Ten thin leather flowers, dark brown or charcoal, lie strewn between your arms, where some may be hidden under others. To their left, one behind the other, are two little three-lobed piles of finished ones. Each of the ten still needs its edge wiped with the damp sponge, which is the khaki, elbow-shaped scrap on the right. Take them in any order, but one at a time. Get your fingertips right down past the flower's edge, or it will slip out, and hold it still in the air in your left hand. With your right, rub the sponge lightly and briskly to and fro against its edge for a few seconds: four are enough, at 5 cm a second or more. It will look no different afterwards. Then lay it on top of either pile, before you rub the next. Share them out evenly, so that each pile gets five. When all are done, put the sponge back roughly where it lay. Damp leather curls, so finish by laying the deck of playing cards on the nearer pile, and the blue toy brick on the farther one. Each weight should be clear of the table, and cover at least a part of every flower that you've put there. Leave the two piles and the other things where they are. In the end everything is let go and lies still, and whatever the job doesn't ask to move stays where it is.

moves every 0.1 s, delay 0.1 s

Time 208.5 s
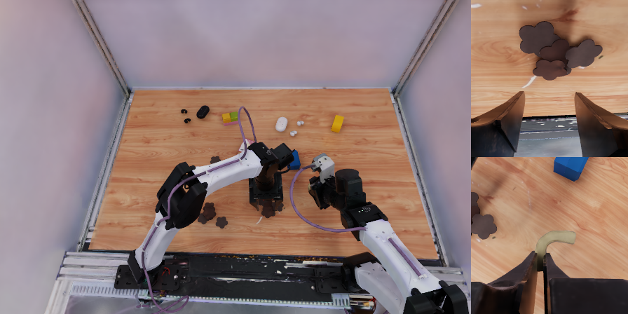C559 R548722351459560569586499551009 L514734343509600500600491500052

L501514496
L501514496
L501512496
L502507497
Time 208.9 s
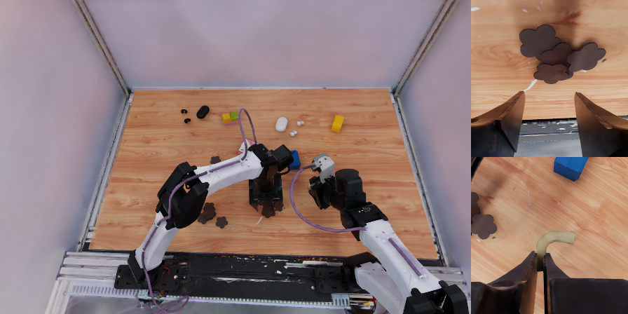C559 R548722351459560569586499551009 L514737342508600499600492500052

L502503499
hold
hold
hold
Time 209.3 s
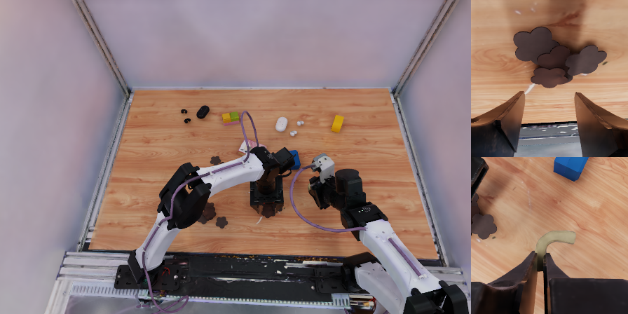C559 R548722351459560569586499551009 L515738342508600499600492498052

hold
L499503500
L499507500
L499507500
L499508500
L500508500
